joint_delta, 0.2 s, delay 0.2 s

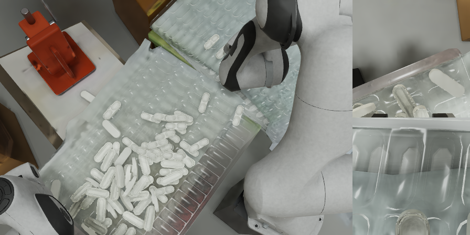R joints -48 41 -2 -141 -4 183 -84, 275 -537 4, -1 -2 -100, 99 -11 -1, 23. L joints -1 5 -6 -150 1 155 -31, 428 156 199, -1 0 -100, 93 -37 -1, 33. Camera 154 11 1088, 19 -24 -95, -79 -61 0

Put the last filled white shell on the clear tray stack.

R499513500508495508500511 L500500500500500500500499
